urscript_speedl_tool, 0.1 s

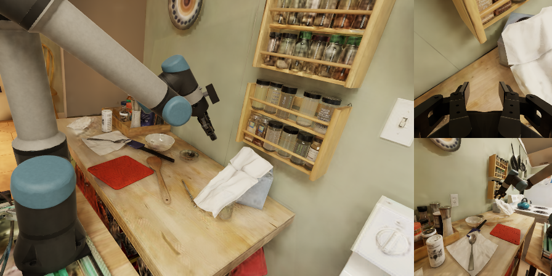R 69 308 821, 54 79 28, 20 20 -96, 43. Camera 534, 6 38 92, 99 -17 0

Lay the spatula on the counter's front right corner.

speedl(in_tool([-0.230, -0.149, 0.051, -0.40, -0.53, 0.57]), a=5)
rq_move(127)
